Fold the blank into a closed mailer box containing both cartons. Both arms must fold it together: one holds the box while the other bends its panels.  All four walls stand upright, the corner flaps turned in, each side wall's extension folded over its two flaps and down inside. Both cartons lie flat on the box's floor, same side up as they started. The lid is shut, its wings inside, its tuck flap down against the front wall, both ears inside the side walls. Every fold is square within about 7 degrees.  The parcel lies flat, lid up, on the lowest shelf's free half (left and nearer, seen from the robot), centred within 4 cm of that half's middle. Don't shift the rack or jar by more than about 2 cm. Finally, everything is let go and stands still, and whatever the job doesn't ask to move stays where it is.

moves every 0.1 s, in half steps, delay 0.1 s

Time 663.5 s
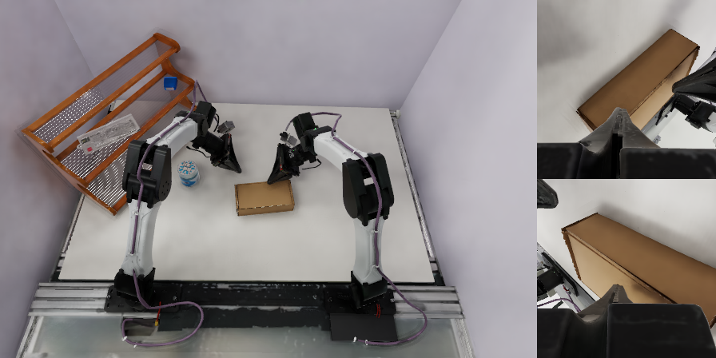C559 R513727381430571498571570505000 L490729392573568495569427505000

hold
hold
hold
hold
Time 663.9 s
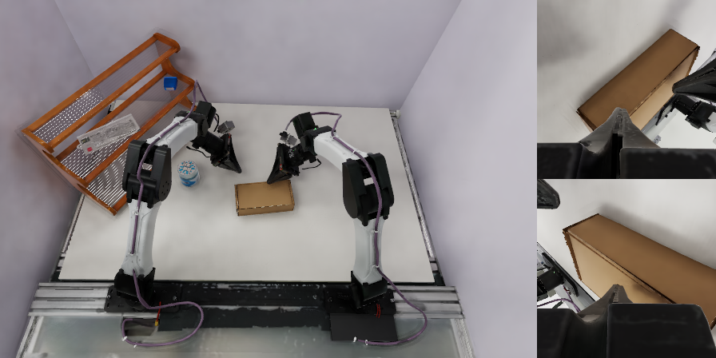C559 R512727381430571498571570505000 L490729392573568495569427505000

hold
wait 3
R500496500
R500496500
hold
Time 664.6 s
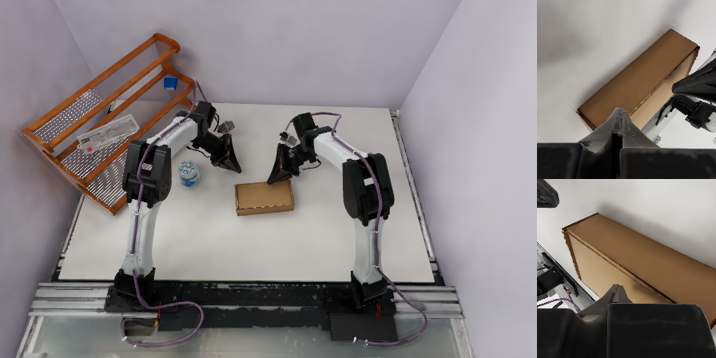C559 R513727381430571498571570505000 L490729392573568495569427505000

hold
hold
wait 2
L483488489513506508514
L468476481524512518506
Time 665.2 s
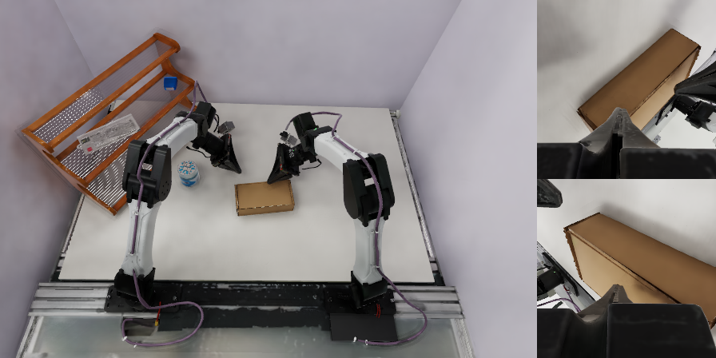C559 R513726381430571499571570505000 L490730392573569494569428505000

L456462474537520526507
L451436477549524527500
L450426478556528530505
L452436472554530531500
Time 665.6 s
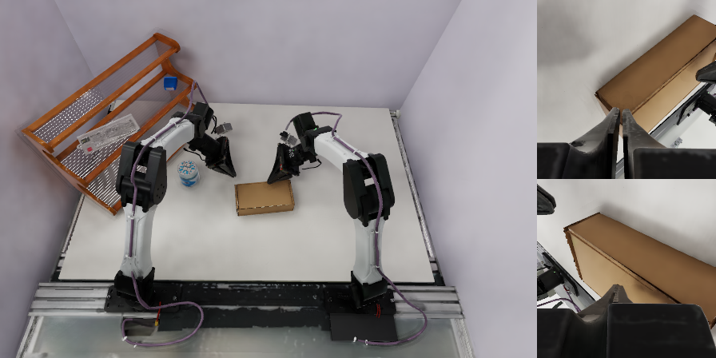C559 R513726381430571499571570505000 L484728388565576498576435493005

L458452465551530533506
L461464463549530535500
L468470463550528536509
L474468472554528534507
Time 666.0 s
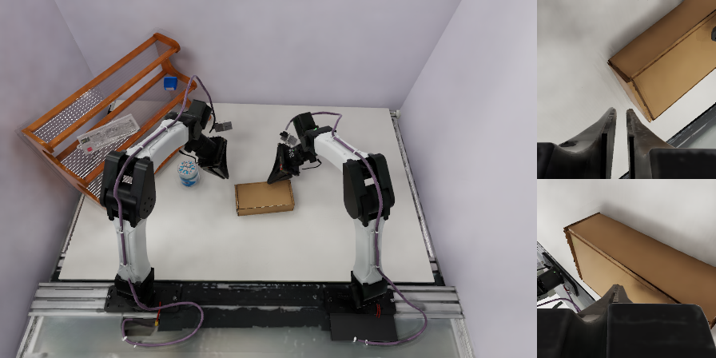C559 R513726381430571499571570505000 L479721381553584506582450471012

L483468475556528535511
L488468479558528533507
L491472479558526533511
L494472480557526532507
